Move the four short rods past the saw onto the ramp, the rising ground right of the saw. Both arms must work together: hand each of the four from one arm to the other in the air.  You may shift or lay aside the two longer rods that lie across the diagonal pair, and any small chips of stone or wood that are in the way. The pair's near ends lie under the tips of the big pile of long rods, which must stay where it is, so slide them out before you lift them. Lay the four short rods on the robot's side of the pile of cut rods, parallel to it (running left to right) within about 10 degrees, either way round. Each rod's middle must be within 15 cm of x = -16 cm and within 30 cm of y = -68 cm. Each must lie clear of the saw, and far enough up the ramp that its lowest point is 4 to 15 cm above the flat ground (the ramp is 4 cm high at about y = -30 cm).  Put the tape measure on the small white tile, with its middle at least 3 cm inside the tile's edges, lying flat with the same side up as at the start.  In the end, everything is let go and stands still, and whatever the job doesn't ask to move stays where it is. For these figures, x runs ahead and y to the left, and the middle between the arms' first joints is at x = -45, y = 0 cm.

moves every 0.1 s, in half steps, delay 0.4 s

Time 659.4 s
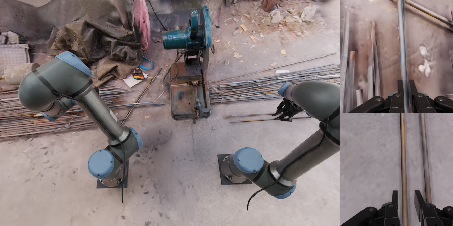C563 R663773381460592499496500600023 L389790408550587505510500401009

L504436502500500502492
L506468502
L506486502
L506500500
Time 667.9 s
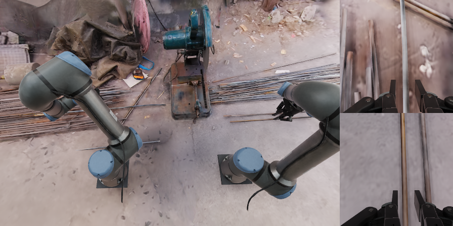C563 R663773381460592499496500600023 L389796408550586504509499400027

L498506498
L498508498
L498506498
L498506498
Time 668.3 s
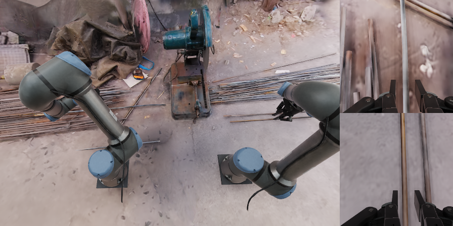C563 R663773381460592499496500600023 L389796408550586504509499400027

L498504498
L498506498
L498504498
L498504498
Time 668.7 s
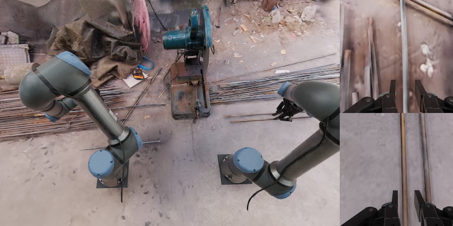C563 R663773381460592499496500600023 L390797408550586504509499400027

hold
hold
hold
hold
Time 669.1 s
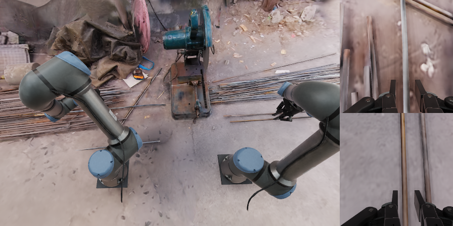C563 R663773381460592499496500600023 L390798408550586504509499400027

hold
L498500498500500500473
L498500498500500500473
L500498500500500500475
L500498500500500500492
L500496500500500500493
L500496500502500500492
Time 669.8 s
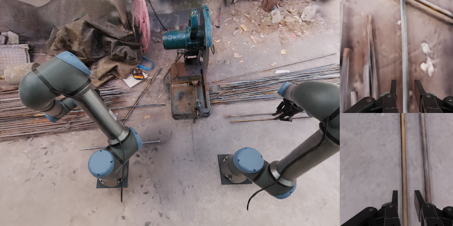C563 R663773381460592499496500600023 L389798408550587504509499400017

L500496502502500500492
hold
L498498502
hold
hold
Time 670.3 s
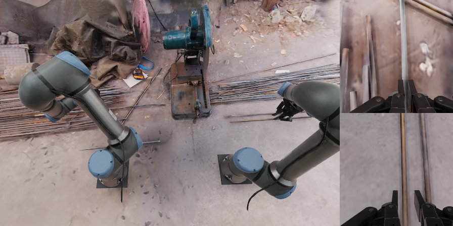C563 R663773381460592499496500600023 L389798407550586504510499400008

hold
L500496500
L500494500
L500476500
L500460500
L500426500498500502492
L500406500
L498390500498500504492
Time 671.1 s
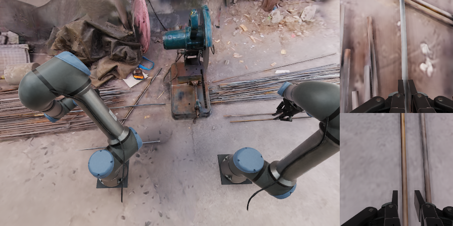C563 R663773381460592499496500600023 L389797408550586505510500400008

L502392502
L502412502500502504492
L504432502
L504468502
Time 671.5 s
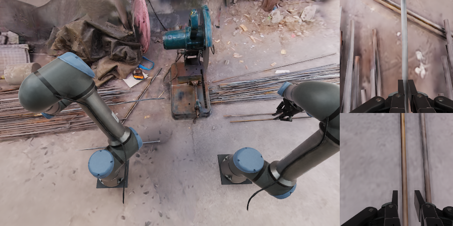C563 R663773381460592499496500600023 L389781407549587504510499401008

L504486502
L504502502
L504502502
L504502502
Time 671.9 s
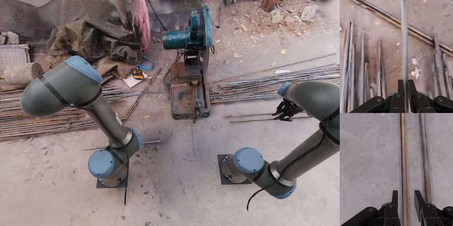C563 R663773381460592499496500600023 L389769407548588504510500400008

hold
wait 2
L489512483
L459546439500500502492
L429586373
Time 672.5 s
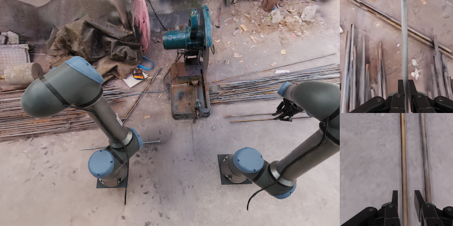C563 R663773381460592499496500600023 L389768408548588504509500400008

L420616315498496502492
L440622282
L476612277
L509588297500498496492
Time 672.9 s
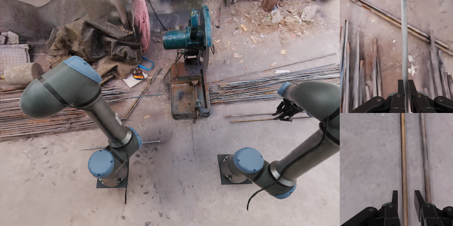C563 R663773381460592499496500600023 L385773401547588504509500400008

L530562339
L527534400502498496492
L515514457
L503502488
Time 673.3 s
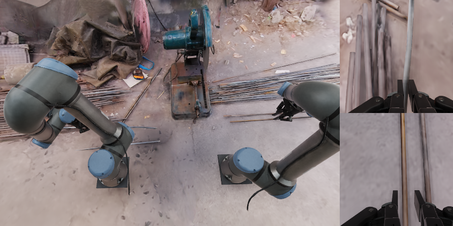C563 R663773381460592499496500600023 L377795360547588504510499400009

hold
hold
hold
L500500498500500500514
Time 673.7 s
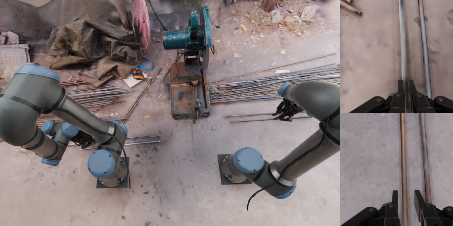C563 R663773381460592499496500600023 L380799347548588505510500401008

L500500498500500500508
L500500500500500500508
hold
L498498500
hold
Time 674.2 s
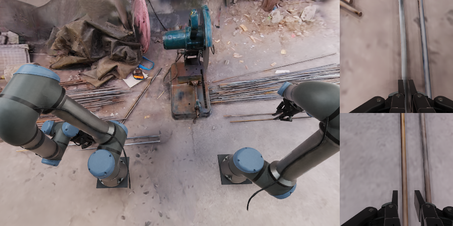C563 R663773381460592499496500600023 L381799347548587505510500401018

L502476504
L507456508500496500500
L533436536500482500500
L561436562500468498500
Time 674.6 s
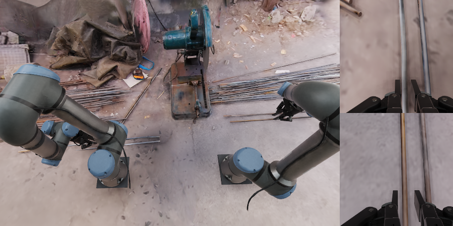C563 R663773381460592499496500600023 L380799347548587505510500401016

L561452560500470498500
L539470539500482500500
L524484522500490500500
L524484522500490500500
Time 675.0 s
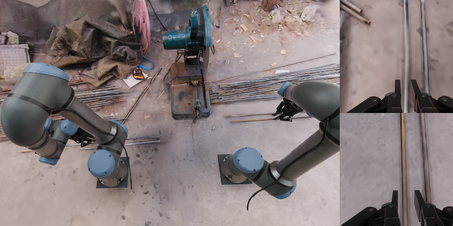C563 R663773381460592499496500600023 L383791351548587508517500402016

L524484522500490500500
L524484522500490500500
L524484522500490500500
L524486522502490498500
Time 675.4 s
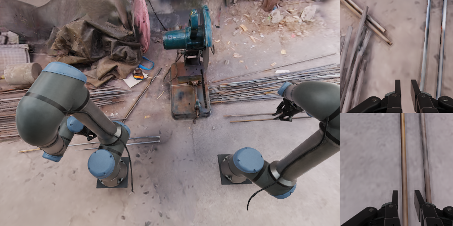C563 R663773381460592499496500600023 L390786358547587514530500405016

L517490515
L517490515500494500500
L519488517500492500500
L524484524500490500500
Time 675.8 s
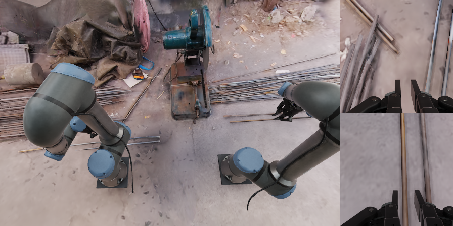C563 R663773381460592499496500600023 L394782362545587518538500407016

L524484522500490500500
L524484522500490500500
L524486522500490500500
L524486522500490500500
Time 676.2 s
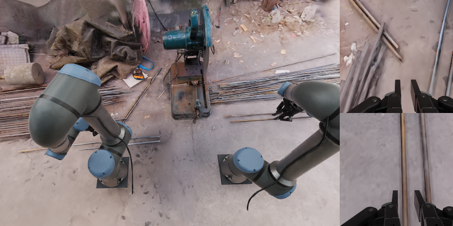C563 R663773381460592499496500600023 L397781365545587521542500409016

L526486522500490500500
L517490515500494500500
L517490515500494500500
L517488517500492500500
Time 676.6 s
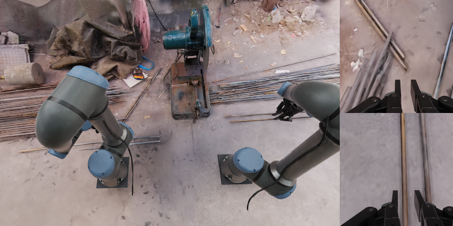C563 R663773381460592499496500600023 L400778368543587524548500412016

L524484522500490500500
L524484522500490498500
L524484522500490498500
L524484522500490500500
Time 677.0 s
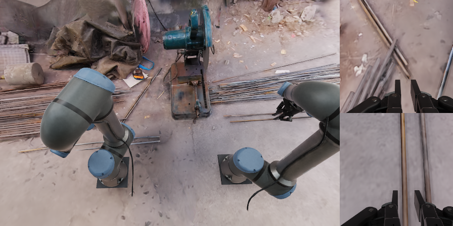C563 R663773381460592499496500600023 L403776371542587526553500415016

L524484522500490500500
L526486522500490500500
L517490513500494500500
L517490513500494500500
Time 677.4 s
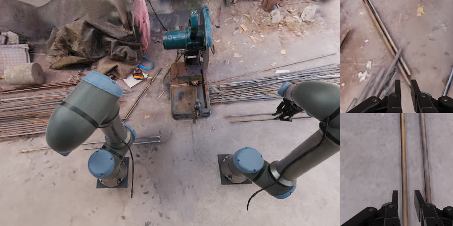C563 R663773381460592499496500600023 L407773375540587529559500419016

L517488515500494500500
L526486522500490500500
L526486522502490500500
L526484522502490500500
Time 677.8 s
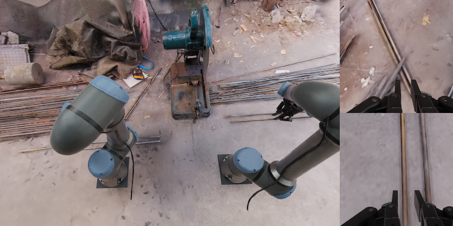C563 R663773381460592499496500600023 L410771379538587531563500423016

L524484522500490498500
L524484522500490500500
L522484522500490500500
L517490513500494500500
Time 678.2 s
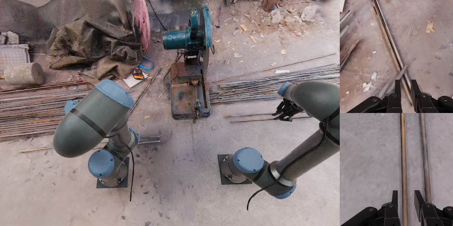C563 R663773381460592499496500600023 L413768382536587534568500427016

L517490513500494498500
L517488517500492500500
L524484522500490500500
L524486520500490500500
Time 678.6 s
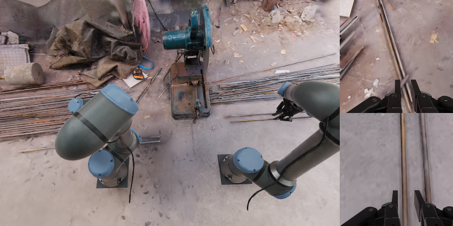C563 R663773381460592499496500600023 L417765386534587536573500432016

L519486519500492500500
L519488517500492500500
L517488515500494500500
L517490513500494500500
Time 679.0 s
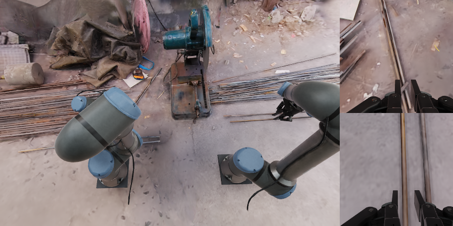C563 R663773381460592499496500600023 L420763389532587538577499437016

L515490513500496500500
L513492511500496500500
L511494509
L511496507500496500500
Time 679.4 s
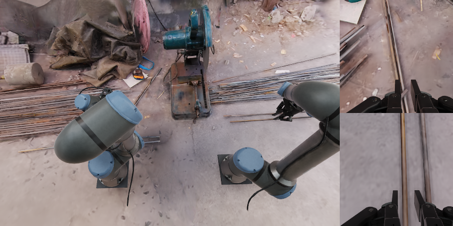C563 R663773381460592499496500600023 L422761392530587540580499440016

L511496507
L511496507500496500500
L510496505
L508496505
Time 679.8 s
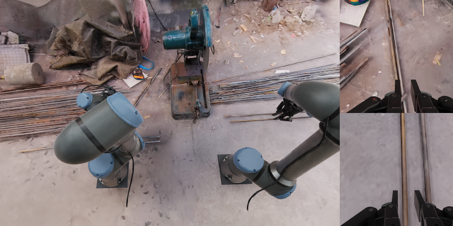C563 R663773381460592499496500600023 L424760394529587541582500443016

L508496505500498500500
L508496505
L508496505
L508498503500500500500
